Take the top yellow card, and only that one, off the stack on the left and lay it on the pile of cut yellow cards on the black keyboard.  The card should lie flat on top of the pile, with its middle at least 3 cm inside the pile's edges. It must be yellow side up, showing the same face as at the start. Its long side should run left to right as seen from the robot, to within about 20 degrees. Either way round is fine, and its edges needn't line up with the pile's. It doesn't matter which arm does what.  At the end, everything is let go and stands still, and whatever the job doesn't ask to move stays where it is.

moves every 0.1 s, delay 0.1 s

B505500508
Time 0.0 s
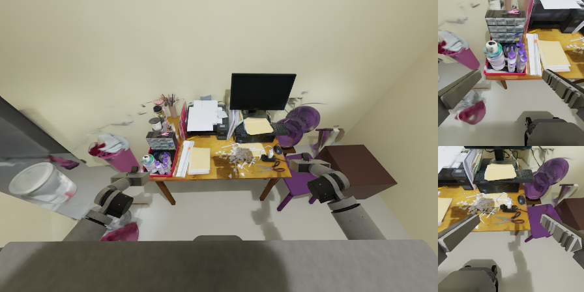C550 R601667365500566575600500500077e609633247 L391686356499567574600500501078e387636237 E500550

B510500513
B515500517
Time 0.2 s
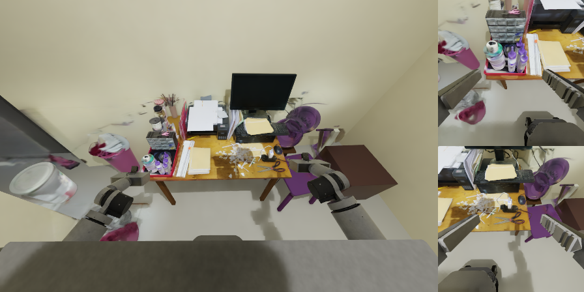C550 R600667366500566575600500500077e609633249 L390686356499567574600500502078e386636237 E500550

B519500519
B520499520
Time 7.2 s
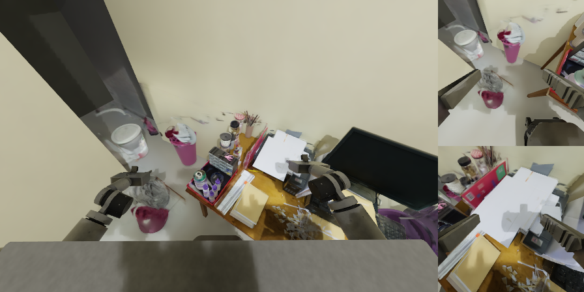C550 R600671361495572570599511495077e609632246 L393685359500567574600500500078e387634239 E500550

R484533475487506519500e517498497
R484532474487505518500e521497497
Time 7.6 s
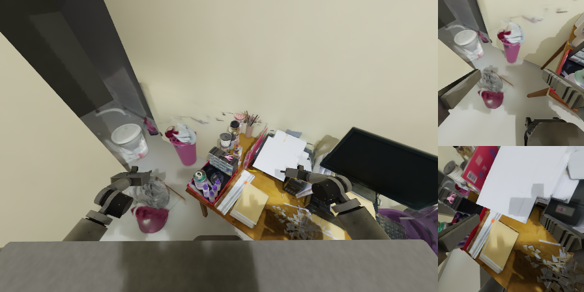C550 R594684351481580557593533484077e614631245 L393685359500567574600500500078e387634239 E500550

R484532475487506519500
R484531475487505519500
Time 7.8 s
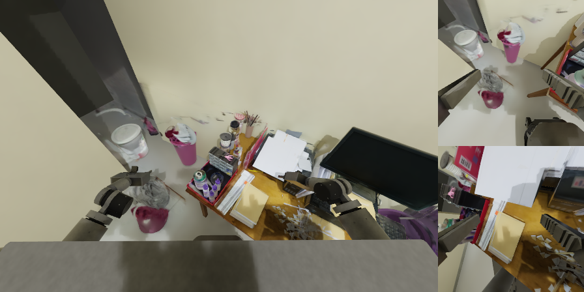C550 R591691346472582550587544477077e614632244 L393685359500567574600500500078e387634239 E500550

R484531475487506519500e511498501
R484531475486506519500e511497503
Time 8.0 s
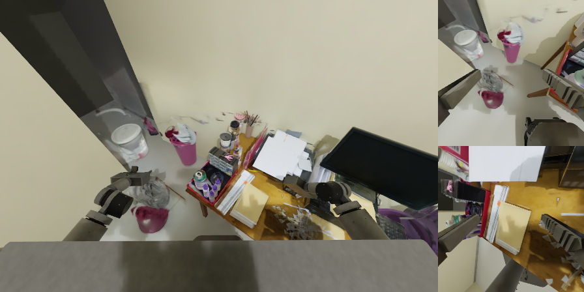C550 R587698340462582543579553468077e615632244 L393685359500567574600500500078e387634239 E500550

R486532475486505518500
R491517487493504511500
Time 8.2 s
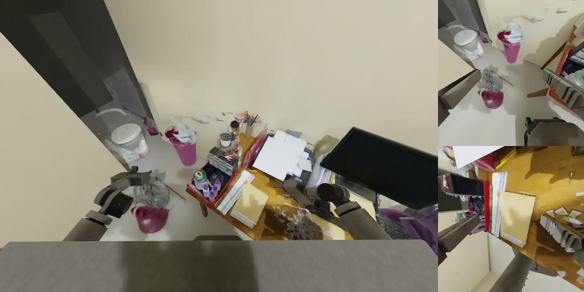C550 R583707333450580535567560458077e617631245 L393685359500567574600500500078e387634239 E500550

R497503497499502503500
hold
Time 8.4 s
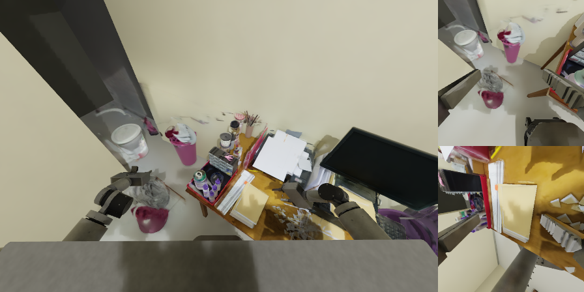C550 R582707332449579534565562456077e617631245 L393685359500567574600500500078e387634239 E500550

hold
hold
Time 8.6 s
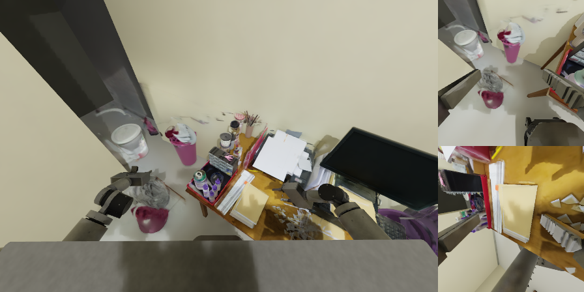C550 R582707332449579535565562456077e617631245 L393685359500567574600500500078e387634239 E500550

hold
R495520488501500502460
R489539475502500504460
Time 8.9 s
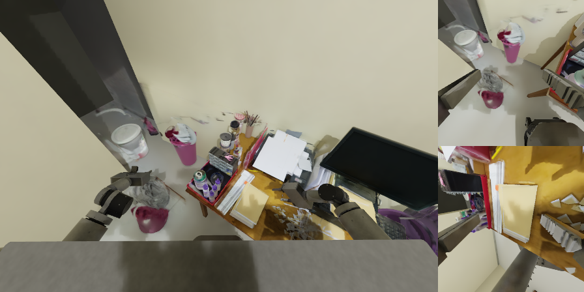C550 R582709332448578535565562457067e616631244 L393685359500567574600500500078e387634239 E500550

R487546470502501504460
R487545471502501504473e542495502
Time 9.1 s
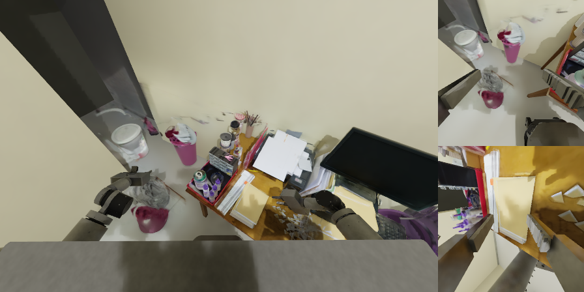C550 R577720325445575537562566458026e619631243 L393685359500567574600500500078e387635239 E500550

R492546469500503500488e536506501
R496532479501500503500 L500503500
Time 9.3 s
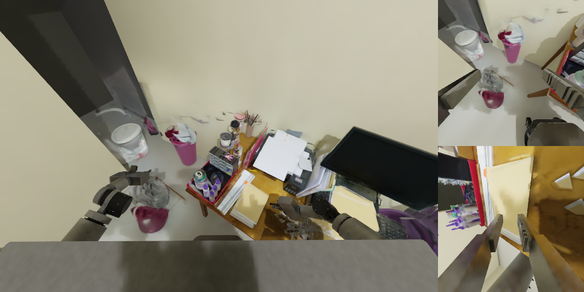C550 R576725321445575538561567458017e624630243 L392684359499567574600500500078e387635239 E500550

R494529481501500501500
R496522488501500502500 L500498499
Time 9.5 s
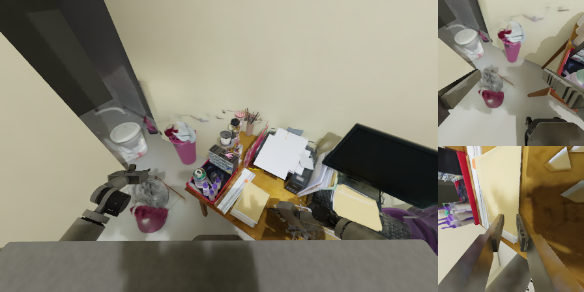C551 R579729316445573539560568458015e633631240 L396682356499567574600501501078e391638237 E500550

R497511494501499504500 L501495499
R496514499502499503500 L501493499
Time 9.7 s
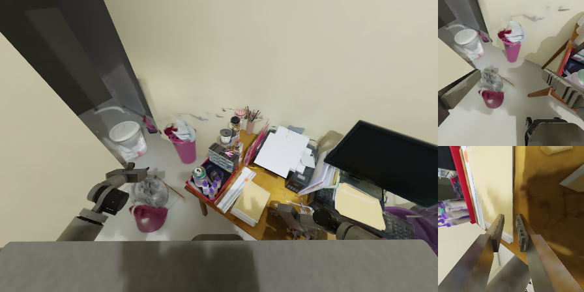C550 R573729315443572540559569459015e629633239 L392681359499567574600501501078e385641241 E500550

R490524497 L500493499
R487523502 L500492499
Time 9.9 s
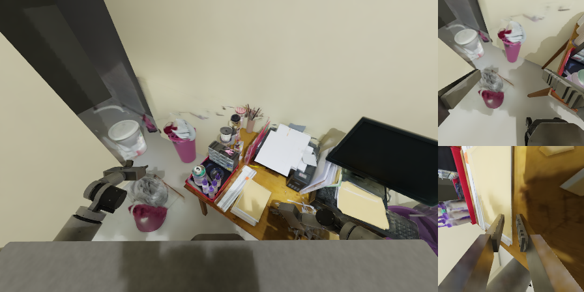C551 R576727312442571539559570460015e634631237 L395674354498567574600501502078e390639237 E500550

R487518507 L501491499
R492507506e496509506 L500489499e498507505
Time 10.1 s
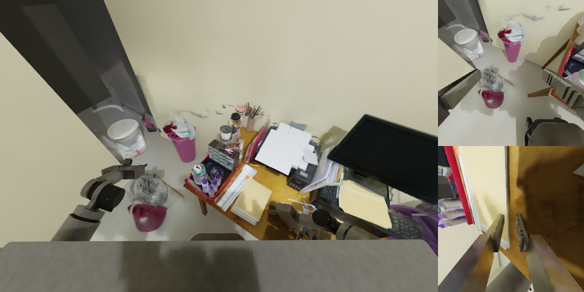C550 R574723315442571540559570459015e632627240 L396667359499567574600500501078e389634242 E500550

R498504501 L500493499
L500493499
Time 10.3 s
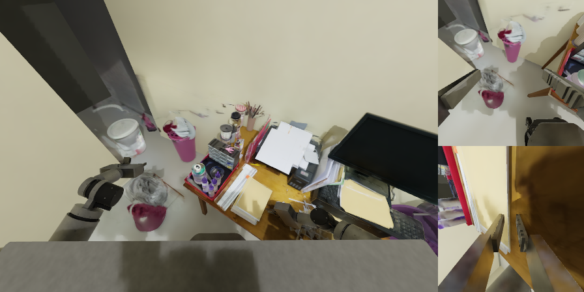C550 R573722316442571540558570460015e632627241 L396664359499567574600500501078e389633243 E500550

L500494499
L500495500
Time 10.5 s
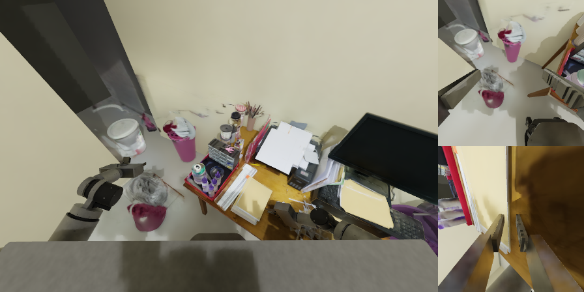C550 R572722316442571540558570460015e632627241 L396664358499567574600500501078e389633243 E500550

L500498500
hold
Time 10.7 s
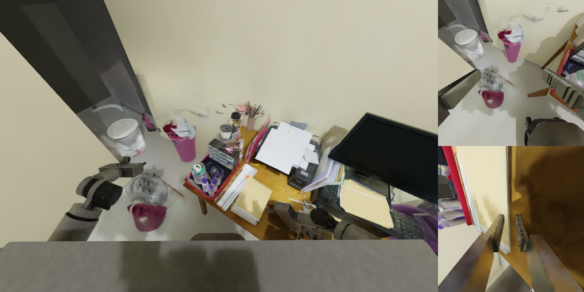C550 R572722316442571540558570460015e632627241 L396663358499567574600500501078e389633243 E500550

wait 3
R495504503
R490507506500501500500
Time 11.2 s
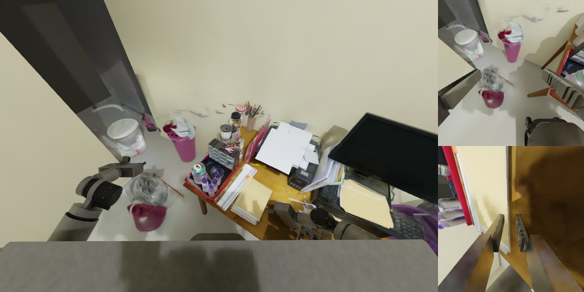C550 R572723317442571540559570460015e631627242 L396663358499567574600500501078e389633243 E500550

R488505507
R489503507
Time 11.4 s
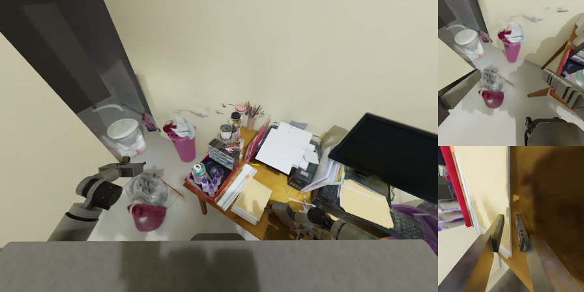C550 R570724318442571540558570459015e629628243 L396663358499567574600500501078e389633243 E500550

R493502505
R496501503
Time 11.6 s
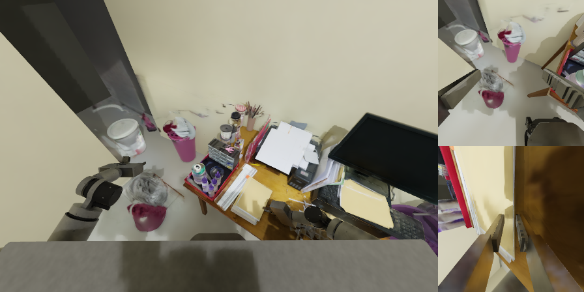C550 R568724319442571540558570459015e627628245 L396663358499567574600500501078e389633243 E500550

R498501502
R498501502
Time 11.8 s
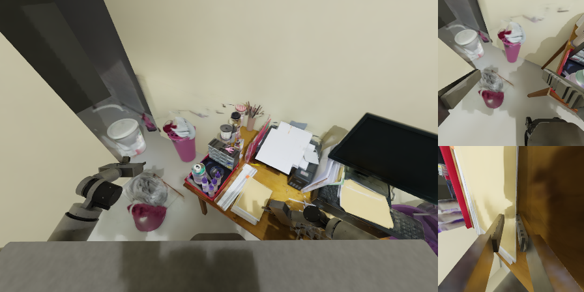C550 R567724320442571540558570459015e627628245 L396663358499567574600500501078e389633243 E500550

hold
hold
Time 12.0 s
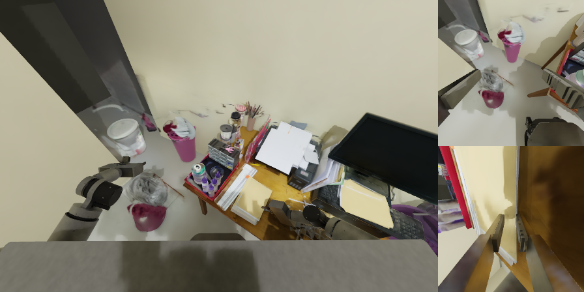C550 R567724320442571540558570459015e627628245 L396663358499567574600500501078e389633243 E500550

hold
hold
R500500500500500500484
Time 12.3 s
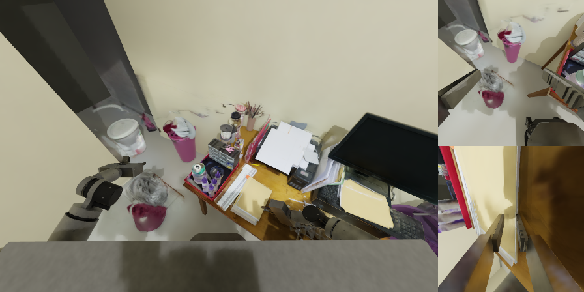C550 R567724320442571540558570459015e627628245 L396663358499567574600500501078e389633243 E500550

R500500500500500500484
R500498500500500500493
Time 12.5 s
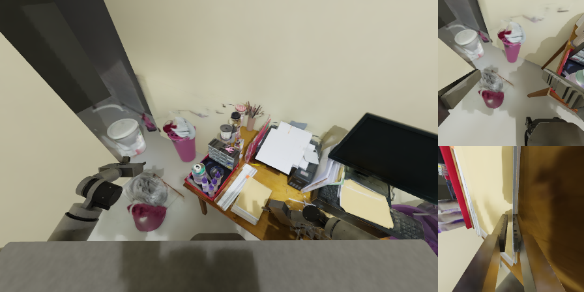C550 R567724320442571540558570459006e627628245 L396663358499567574600500501078e389633243 E500550

R500495500500500500494
R500489500500500500494
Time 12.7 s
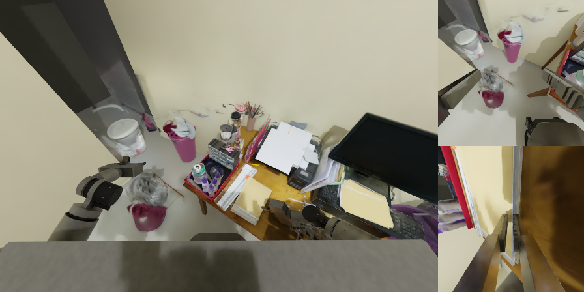C550 R567723320442571540558571459006e628628245 L396663358499567574600500501078e389633243 E500550

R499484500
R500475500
